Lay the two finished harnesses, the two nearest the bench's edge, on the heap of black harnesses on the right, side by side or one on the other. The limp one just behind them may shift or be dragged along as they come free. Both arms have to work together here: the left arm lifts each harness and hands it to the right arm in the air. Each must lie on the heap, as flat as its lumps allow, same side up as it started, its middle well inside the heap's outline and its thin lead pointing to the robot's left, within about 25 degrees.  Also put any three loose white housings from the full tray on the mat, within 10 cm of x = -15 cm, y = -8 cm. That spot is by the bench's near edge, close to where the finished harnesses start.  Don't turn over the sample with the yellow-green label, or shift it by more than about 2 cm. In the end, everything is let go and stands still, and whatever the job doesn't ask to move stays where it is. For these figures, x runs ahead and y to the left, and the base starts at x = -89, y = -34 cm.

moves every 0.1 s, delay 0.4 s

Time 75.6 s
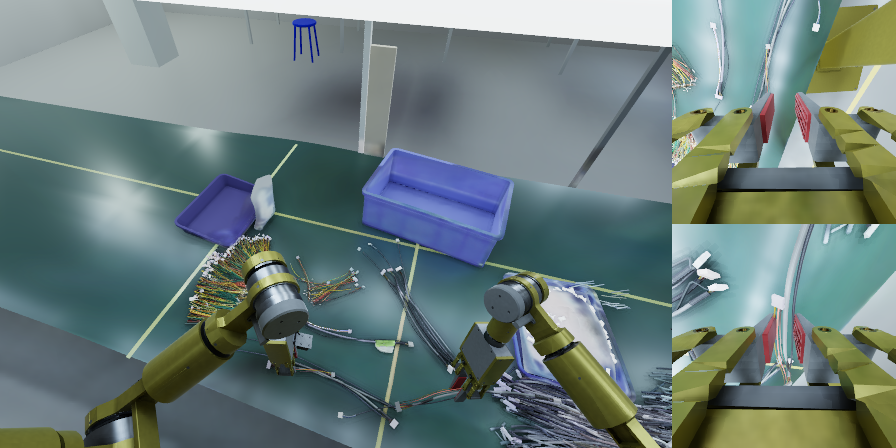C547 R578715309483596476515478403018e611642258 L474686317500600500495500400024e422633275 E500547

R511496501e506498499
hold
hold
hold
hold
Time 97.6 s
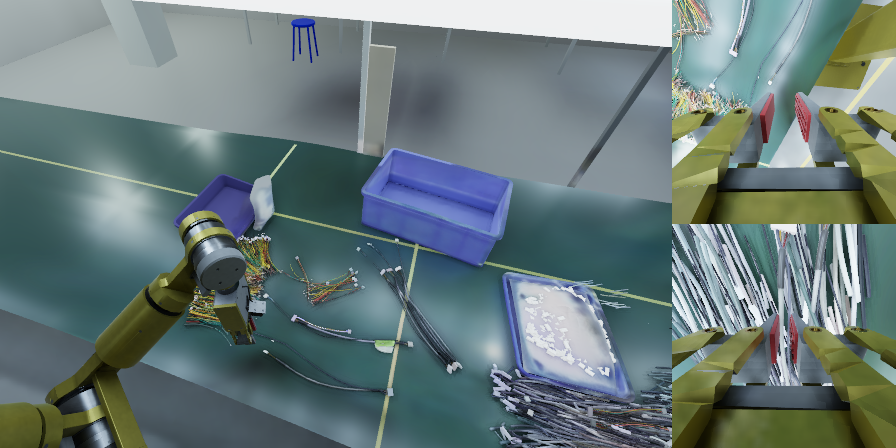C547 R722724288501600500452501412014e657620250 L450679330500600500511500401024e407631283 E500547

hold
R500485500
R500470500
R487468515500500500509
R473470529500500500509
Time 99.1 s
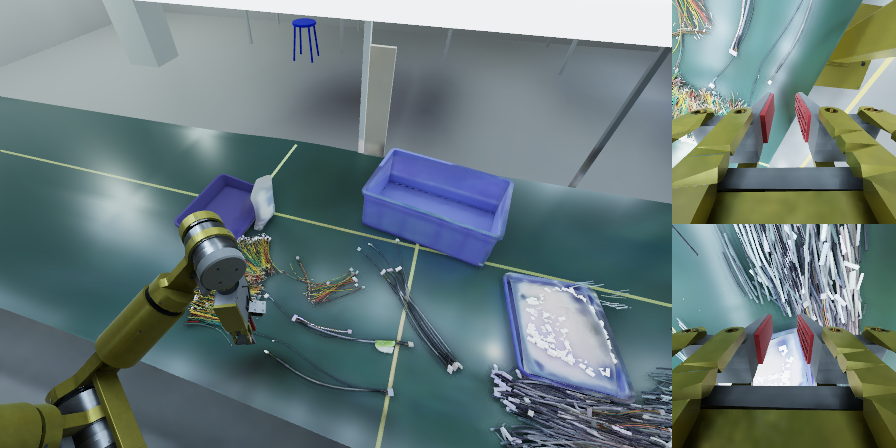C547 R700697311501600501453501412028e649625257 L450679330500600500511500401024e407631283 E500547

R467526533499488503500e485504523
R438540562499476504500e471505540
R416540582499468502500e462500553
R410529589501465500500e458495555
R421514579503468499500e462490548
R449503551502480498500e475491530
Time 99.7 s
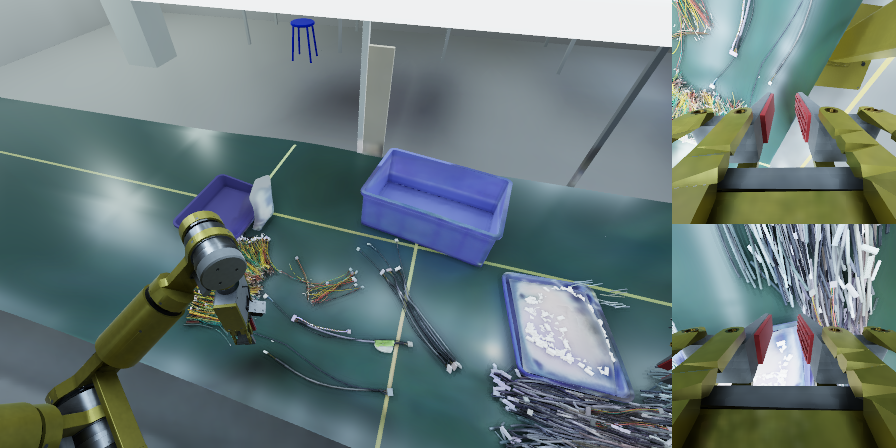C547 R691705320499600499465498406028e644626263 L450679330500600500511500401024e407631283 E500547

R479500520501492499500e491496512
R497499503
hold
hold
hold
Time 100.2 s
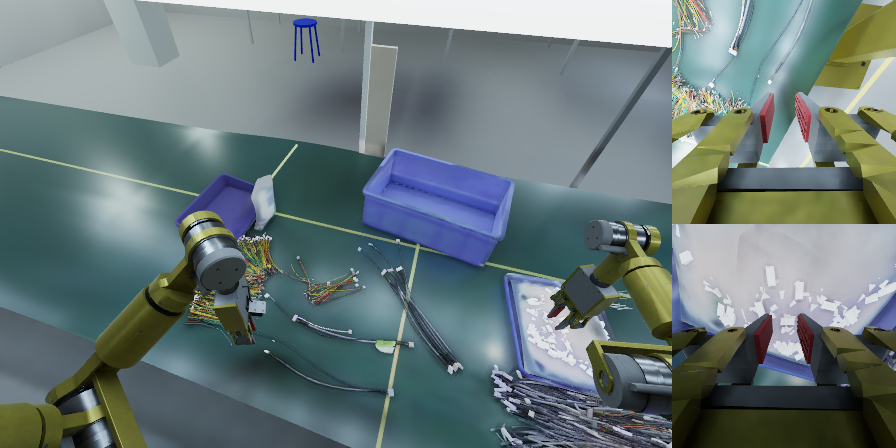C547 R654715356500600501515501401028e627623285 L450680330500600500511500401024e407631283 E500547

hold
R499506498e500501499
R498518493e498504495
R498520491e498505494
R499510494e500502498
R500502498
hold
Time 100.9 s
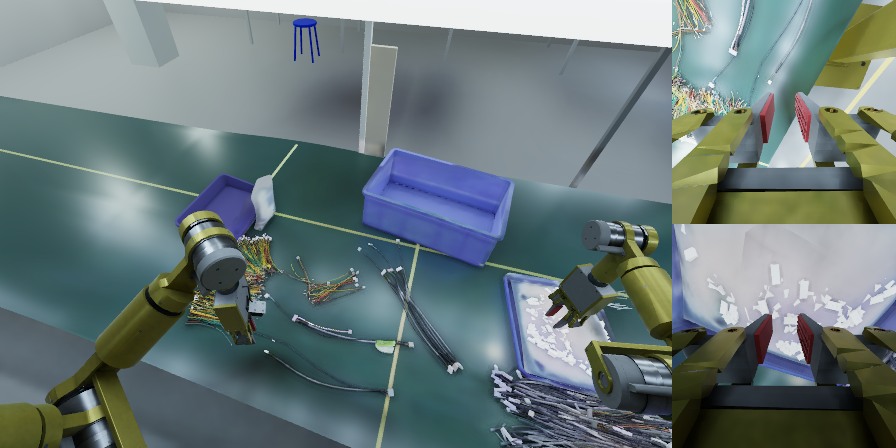C547 R654717356500600501516501401028e627624285 L450680330500600500511500401024e407631283 E500547

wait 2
R500501500
R500502500
R500502500
R500502500
R500502500
R500502500
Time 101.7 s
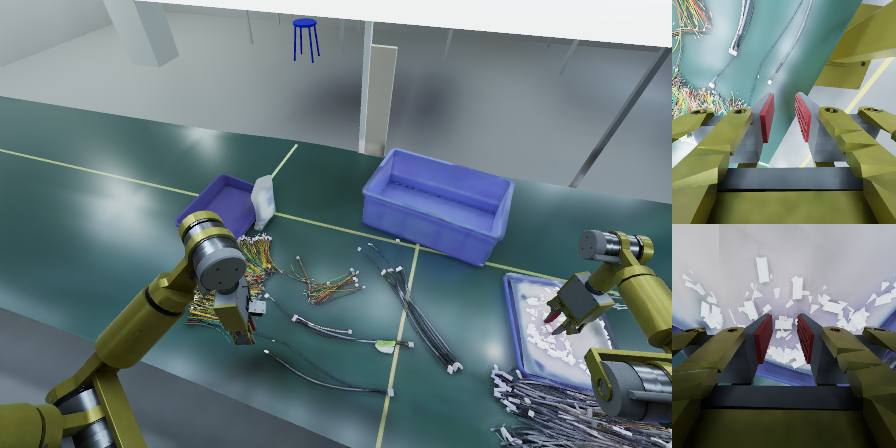C547 R654721354501600501516501401028e627625283 L450680330500600500511500401024e407631283 E500547

R500502500
R500503500
R500502500
R500502500
R500503500
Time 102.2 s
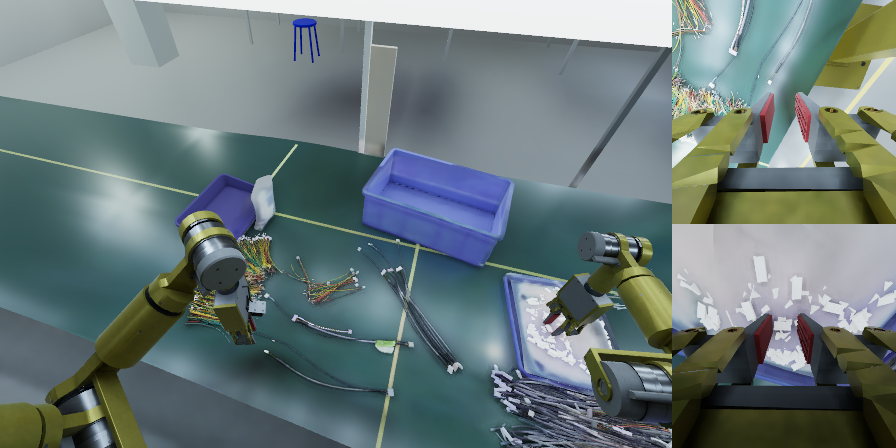C547 R654722354501600501515501401028e627625283 L450680330500600500511500401024e407631283 E500547

R500500500
R500500500
hold
hold
R500500500500500500495
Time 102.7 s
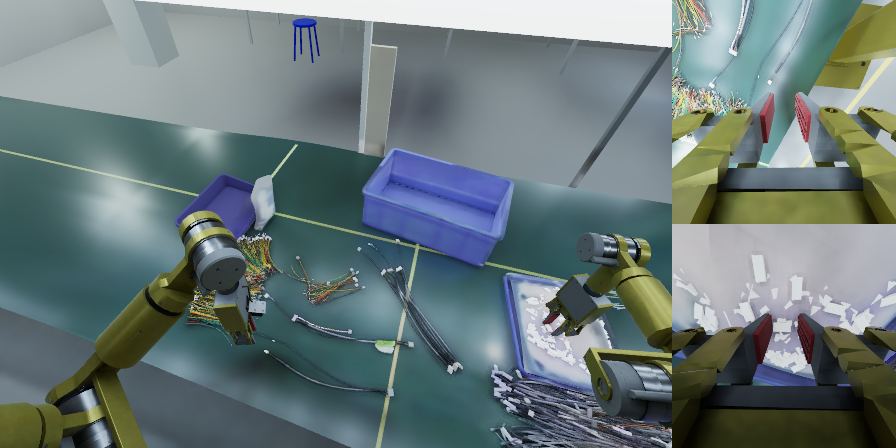C547 R654723354501600501515501401029e627625283 L450680330500600500511500401024e407631283 E500547

R500500500500500500495
R500501500500500500495
R500501500500500500492
R500500500500500500495
R498501499500500500492
R499499500500500500492
R500500500500500500495
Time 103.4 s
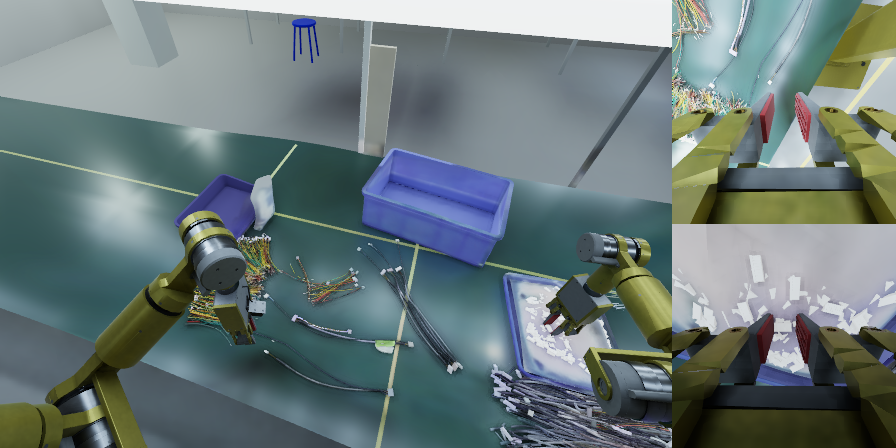C547 R654723354501600501515501401024e627625283 L450680330500600500511500401024e407631283 E500547

R500500500500500500495
R500490500500501500506
R501480500
R481475496
R461472491
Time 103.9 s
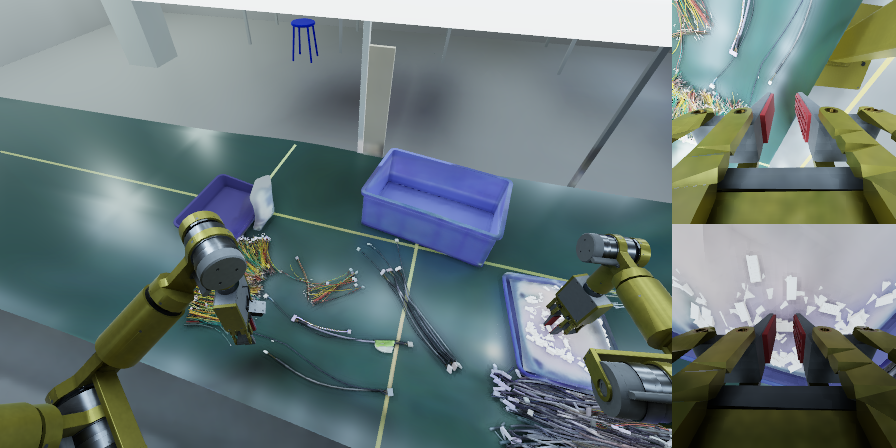C547 R654723354501600501516501401019e626626282 L450680330500600500511500401024e407631283 E500547

R454473490
R454472491
R453471491
R454472491
R454472491
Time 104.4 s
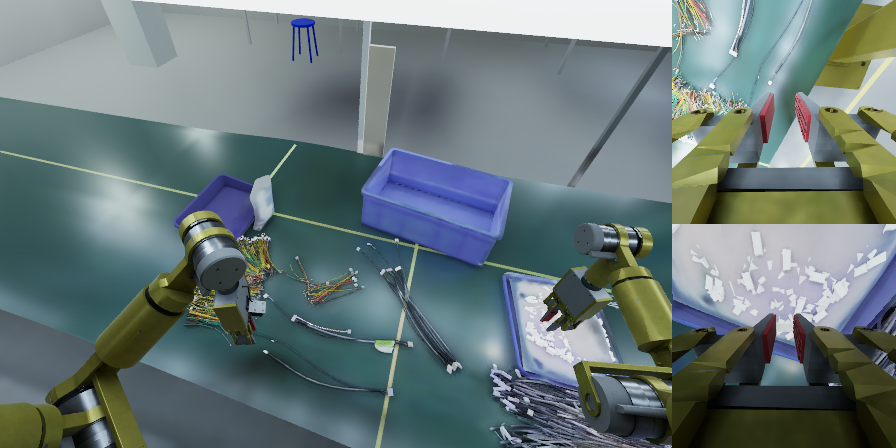C547 R643711351501600501515501401019e620630279 L450680330500600500511500401024e407631283 E500547

R454471490
R474484495
R493497501
hold
hold
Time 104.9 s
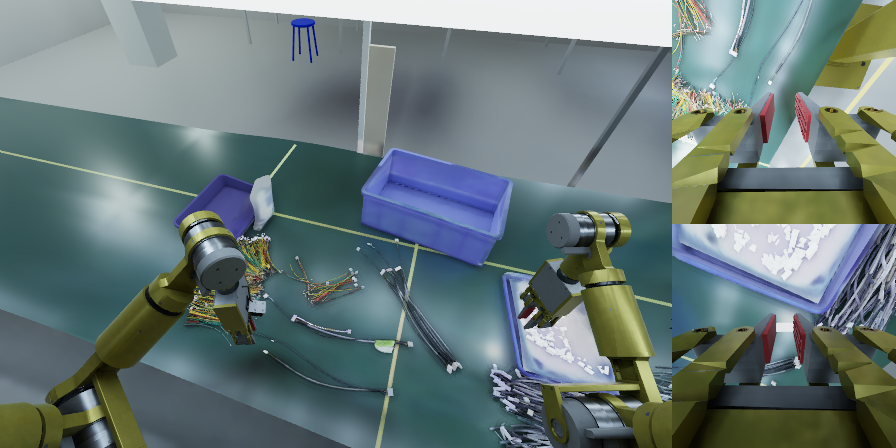C547 R619695345501600501515501401019e606635276 L450680330500600500511500401024e407631283 E500547

R497502501e500500501
R486508505e497501500
R472516509501500500500e493502498
R457522511502500500500e490504495
R442528511503500500500e487505493
R428532508503499501500e484505491
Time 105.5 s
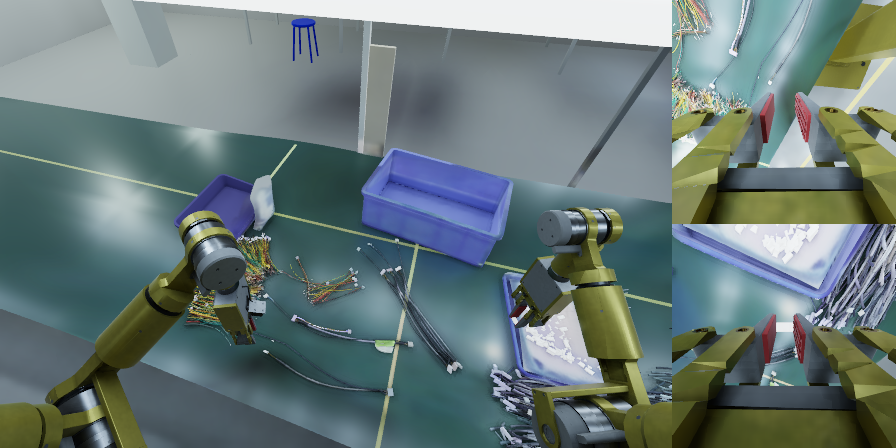C547 R612694346501600501515501401019e601635275 L450680330500600500511500401024e407631283 E500547

R415535502504499503500e482505490
R403535495504500505500e480505488
R393533485504499507500e478504488
R389528476504499509500e477504487
R388523465503499510500e477503487
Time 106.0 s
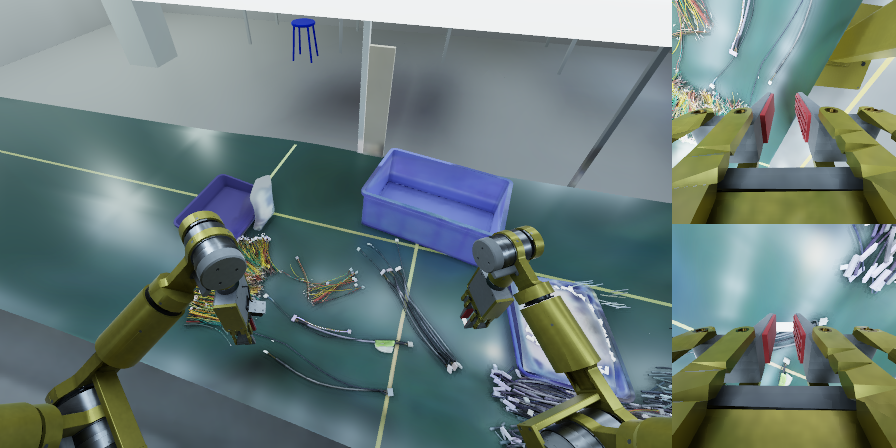C547 R582707351499600507514507401019e595637273 L450679330500600500511500401024e407631283 E500547

R390517458502499511500e477502487
R396511452501499512500e478500488
R407505450500499512500e480500488
R421502452499499510500e482499490
R436499458498499509500e484498492
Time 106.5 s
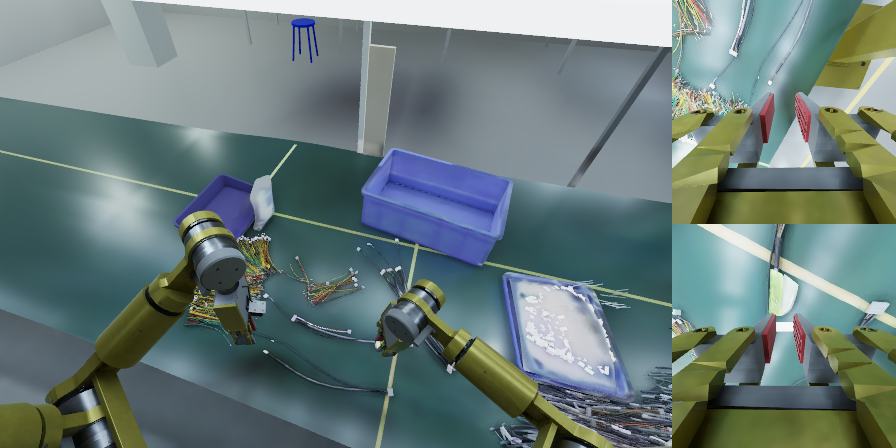C547 R523723339483597515510517402019e584639266 L450679330500600500511500401024e407631283 E500547

R454497468499499507500e489499493
R475498481499500504500e494500496
R491499492e498500499
hold
hold
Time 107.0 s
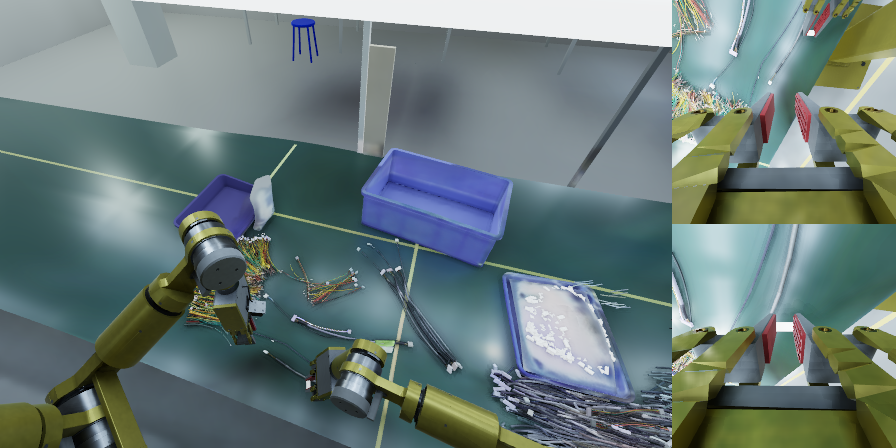C547 R480725315463592514507517402019e575639260 L450679330500600500511500401024e407631283 E500547

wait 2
R500506500
R500512500
R501514500500500499500
R501511500
R500506501
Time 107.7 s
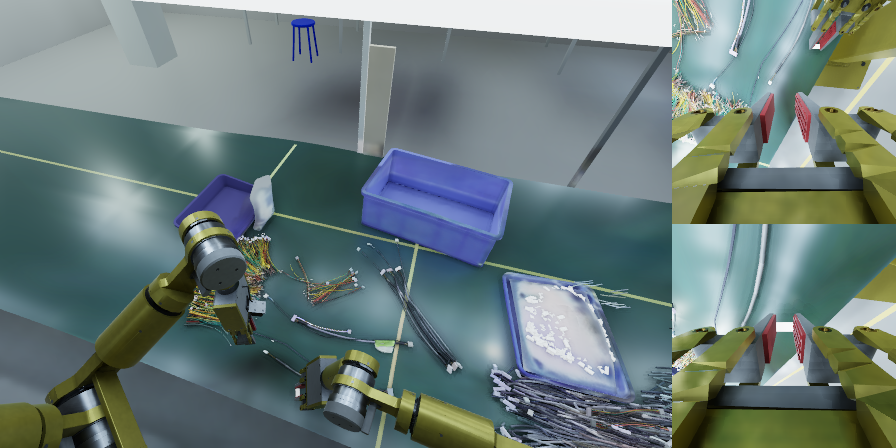C547 R475725312461591513507517402019e573639259 L450679330500600500511500401024e407631283 E500547

R500505501
R500503500500500500514
R500501500500500500512
R500500500500500500509
hold
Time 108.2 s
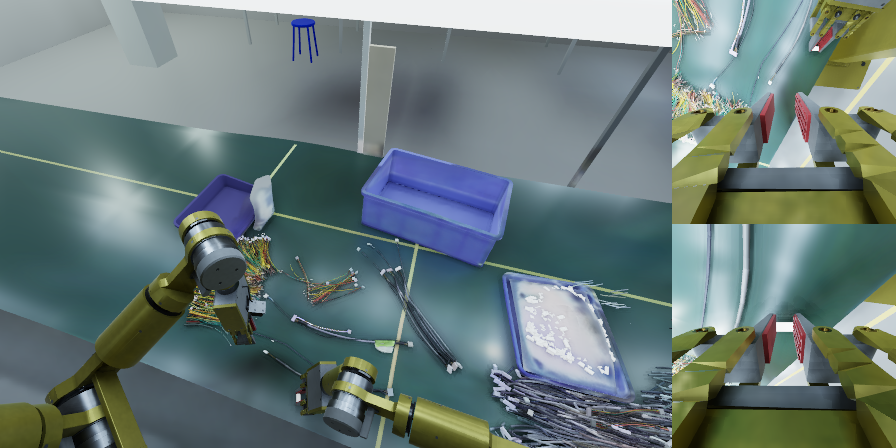C547 R475731311462592512507516402019e573639259 L450679330500600500511500401024e407631283 E500547

hold
hold
R500492500
R500485500
R519477504
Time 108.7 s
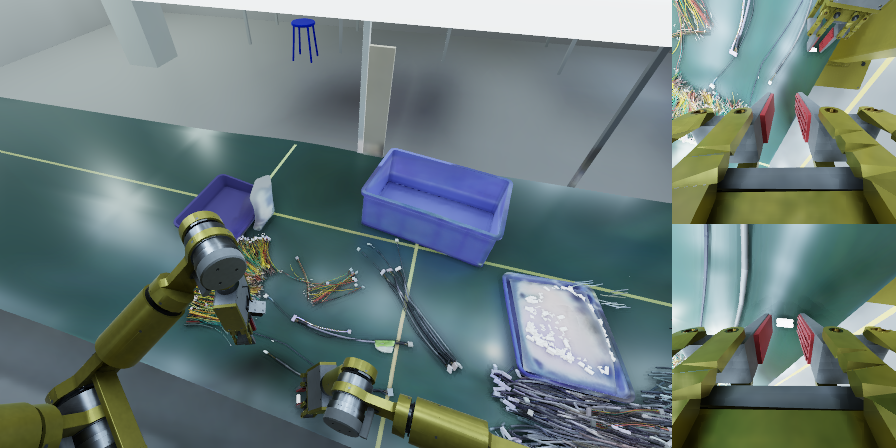C547 R475731311462592512507516402028e573639259 L450679330500600500511500401024e407631283 E500547

R539471509
R546472511e532510492
R546472510e529508493
R544471509
R544471510
R545471510
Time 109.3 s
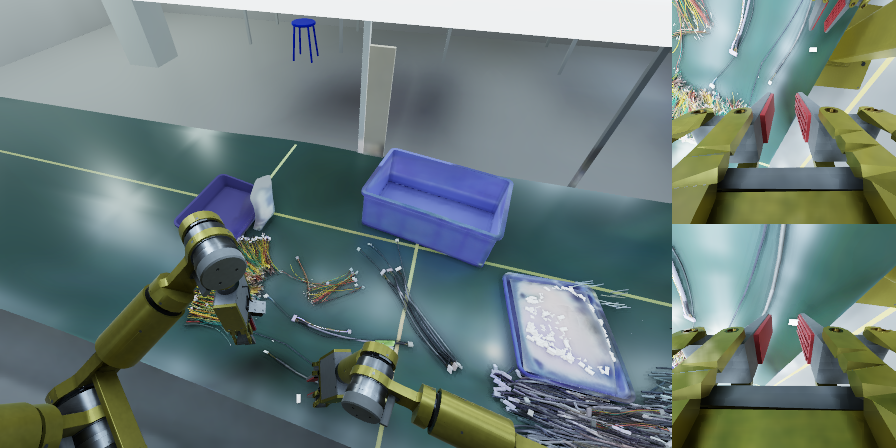C547 R486719314462591513507517402028e581641259 L450679330500600500511500401024e407631283 E500547

R546471510
R545471511
R545471511
R525483507e511500500
R506496502e499501497
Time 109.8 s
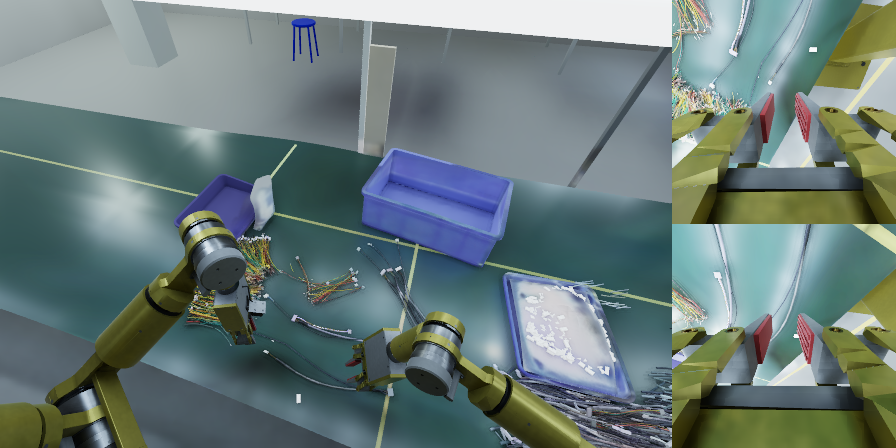C547 R510703318462591512507516402028e597644258 L450679330500600500511500401024e407631283 E500547

hold
hold
hold
R505503504500501499500e501500501
R520511516500505496500e504498504
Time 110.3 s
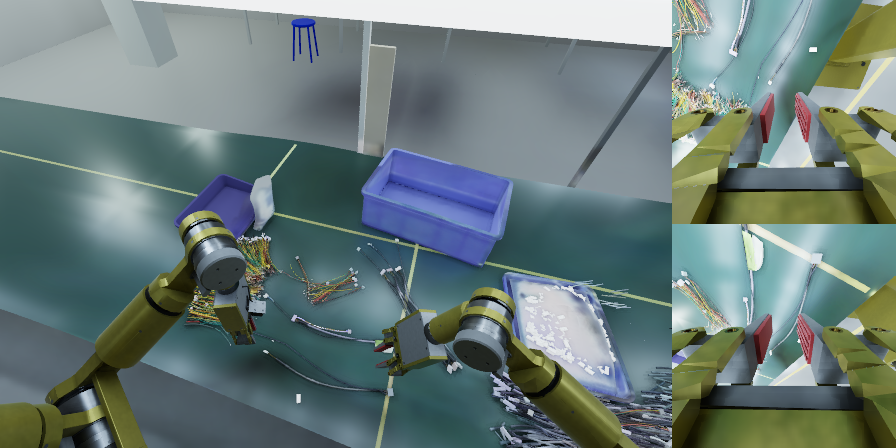C547 R525694322462592513507517402028e605643259 L450679330500600500511500401024e407631283 E500547

R541520530499511493500e509497509
R562525541497516491500e512494513
R583528549496520489500e515492516
R599527552496525488500e518490518
R612524549496528488500e520488519
R622519541495531490500e521487519
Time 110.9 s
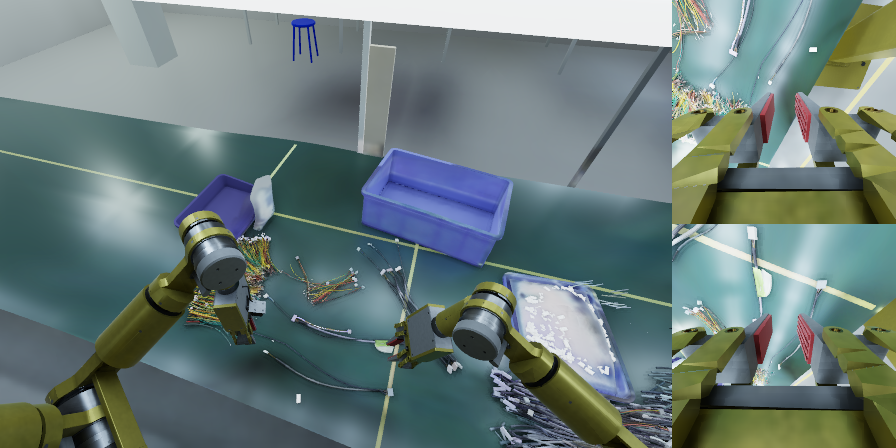C547 R537701331470594515497515401028e607642261 L450679330500600500511500401024e407631283 E500547

R624512531495533492500e520485519
R621507520495534494500e520484518
R612504508496534497500e519484517
R599501498496533499500e518484515
R583501490496531502500e516484514
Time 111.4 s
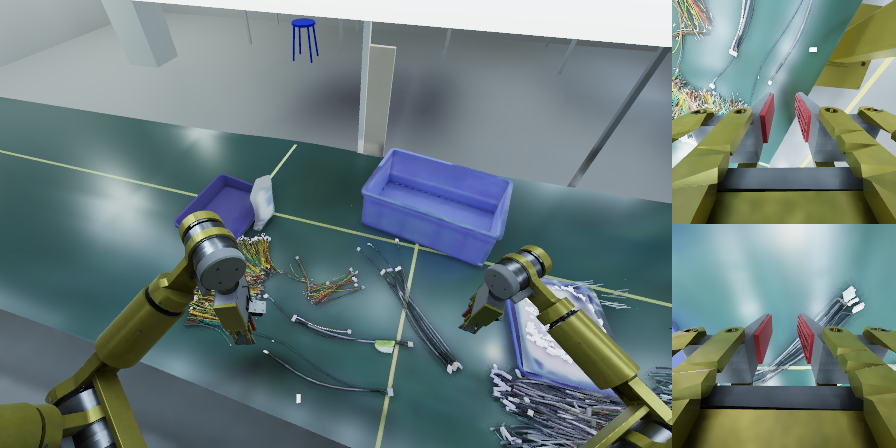C547 R603714357501599513444511418028e618635272 L450679330500600500511500401024e407631283 E500547

R566501487498527504500e514485512
R550501485498524504500e512488509
R534501486498519504500e510489508
R521501490499514504500e507492505
R511500495500508503500e503495503
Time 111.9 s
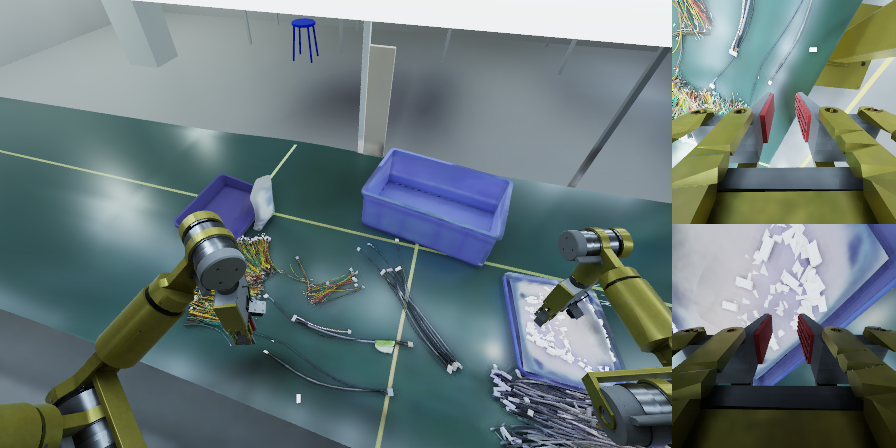C547 R650716356506600503409507458028e626628280 L450679330500600500511500401024e407631283 E500547

R504500499e501498501
hold
hold
hold
hold
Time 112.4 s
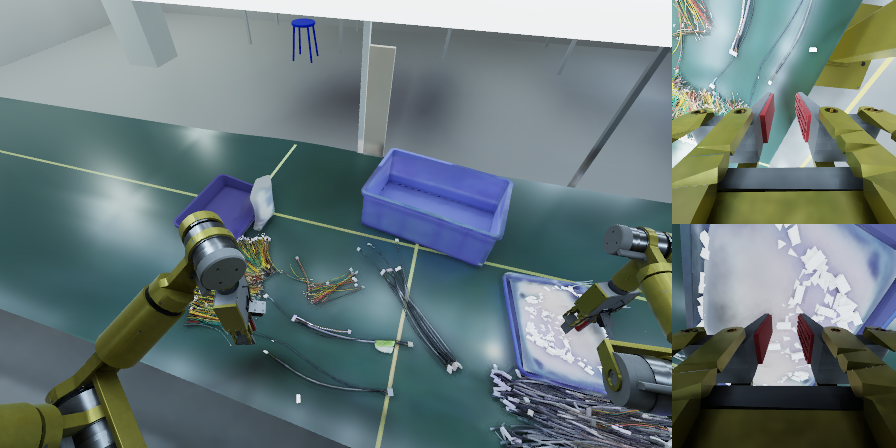C547 R664716351500600500401500485028e630623283 L450679330500600500511500401024e407631283 E500547

R499507504e500497504
R498519510e500491512
R498520509e500489513
R499509503e500495506
hold
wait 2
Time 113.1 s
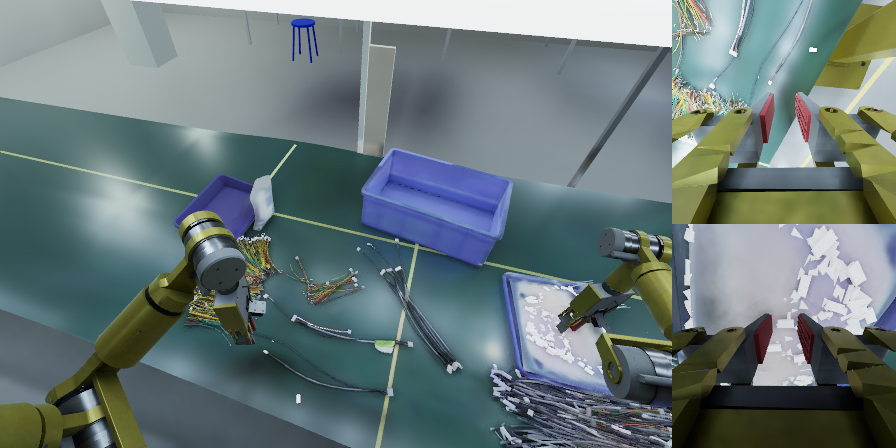C547 R664722354500600500401500484028e631621286 L450679330500600500511500401024e407631283 E500547

hold
R500501500
R500502500
R500502500
R500500500
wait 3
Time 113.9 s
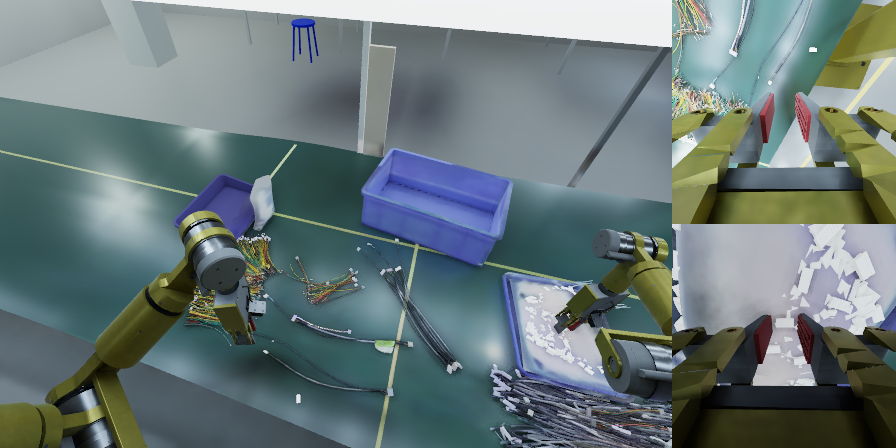C547 R663723354500600500401500484028e631620287 L450679330500600500511500401024e407631283 E500547

R500501500500500500495
R500501500500500500495
R500500500500500500495
R500500500500500500492
R500500500500500500495
R500500500500500500492
R500500500500500500492
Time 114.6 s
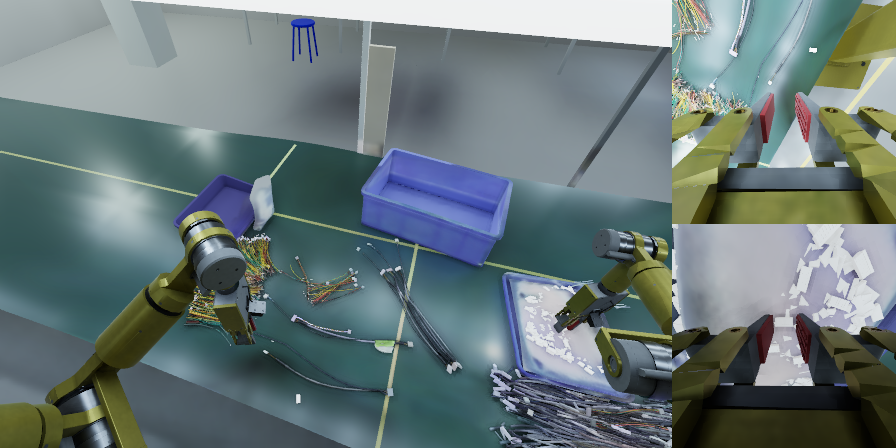C547 R663723355500600500401500485025e631620287 L450679330500600500511500401024e407631283 E500547

R501500500500500500495
R500500500500500500495
R500490500500500500506
R501480500
R481475496500492500500
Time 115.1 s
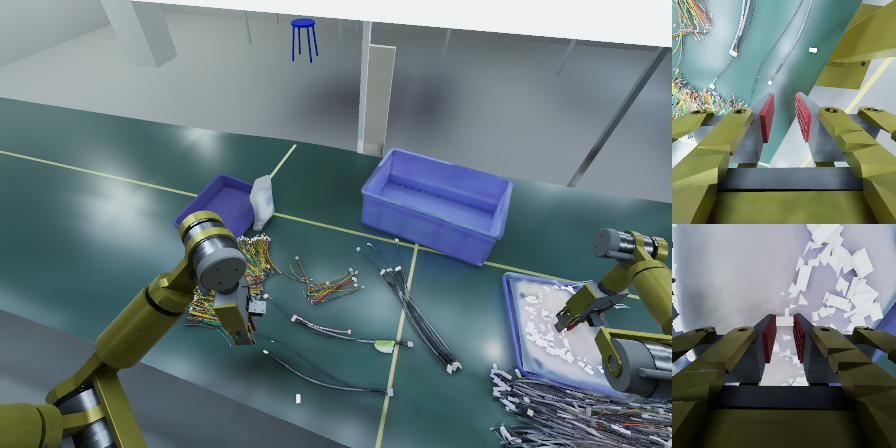C547 R663723355500600501401500485019e630620287 L450679330500600500511500401024e407631283 E500547

R461472491500483500500
R455472491501481500500
R455472490501482500500
R454473489500482500500
R455472490500482500500
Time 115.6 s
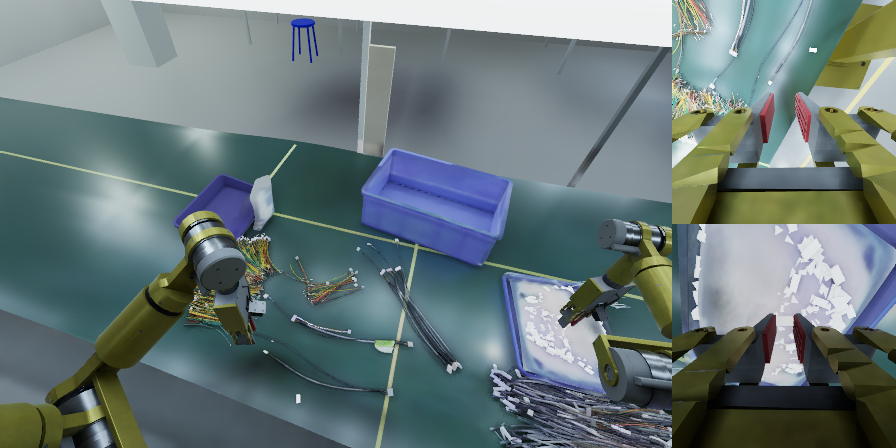C547 R658713354500600500403500476019e628623284 L450679330500600500511500401024e407631283 E500547

R455471490500482500500
R455471490500481500500
R455471491501481500500
R455471490501482500500
R474484495500490501500
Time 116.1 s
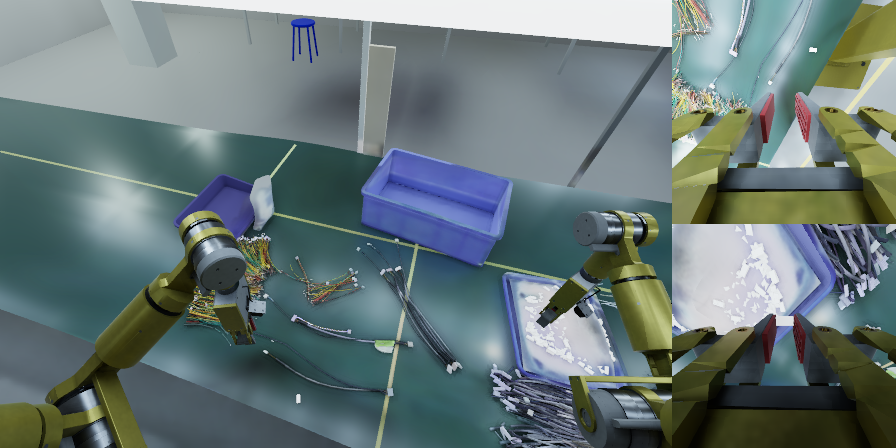C547 R633697347500600500417500444019e618632277 L450679330500600500511500401024e407631283 E500547

R493497500
hold
hold
hold
R496503501e499501499
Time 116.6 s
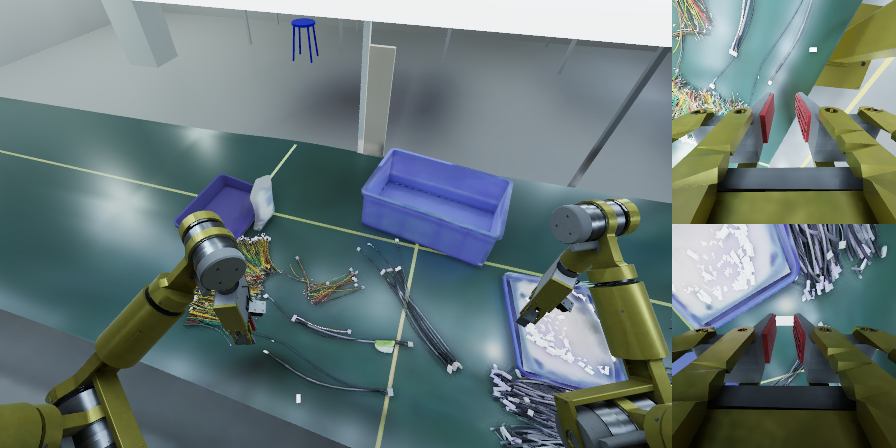C547 R614686343500600500436500424019e611634277 L450679330500600500511500401024e407631283 E500547

R484512505501499499500e495503497
R467524508e490505494
R449534508501498500500e485507492
R433541506503497501500e481509489
R416546500504497503500e477510486
R402547491503496505500e474509485
R390545482504495506500e472508485
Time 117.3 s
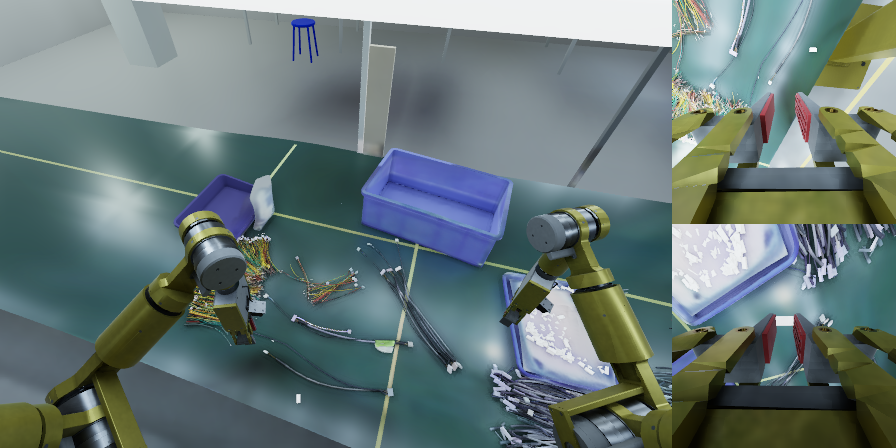C547 R604693346501600502436502423019e608635275 L450679330500600500511500401024e407631283 E500547

R383539473505495508500e472507483
R380531462504494511500e471505482
R382522454503494512500e471504483
R389513449502495513500e473502484
R403505449501495513500e477501485
